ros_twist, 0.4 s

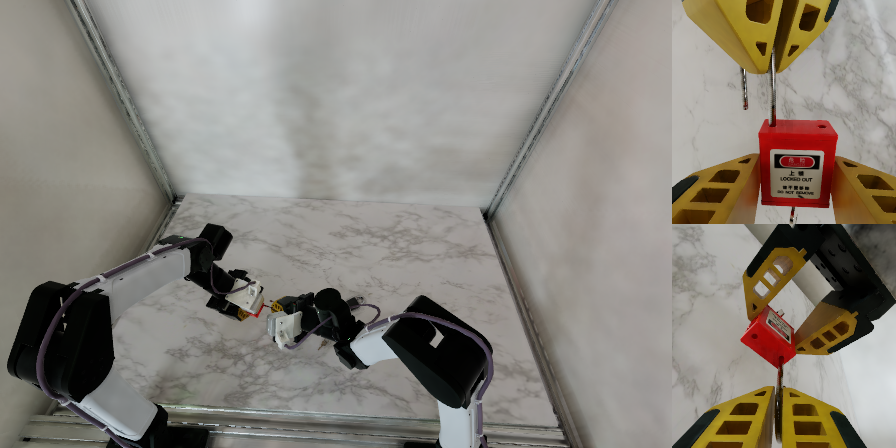R 281 101 106, 37 89 -27, 61 -2 79, 4. L 286 166 96, -1 -47 -88, -93 32 -16, 38. Camera -86 -49 825, 67 2 -74, 5 -100 2

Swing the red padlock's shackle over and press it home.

right_twist: {linear: {x: -0.001, y: 0.001, z: 0.000}, angular: {x: 0.04, y: 0.09, z: -0.02}}
right_gripper: {position: 0.000}
left_twist: {linear: {x: -0.002, y: 0.001, z: 0.000}, angular: {x: 0.00, y: 0.00, z: 0.00}}
left_gripper: {position: 0.000}
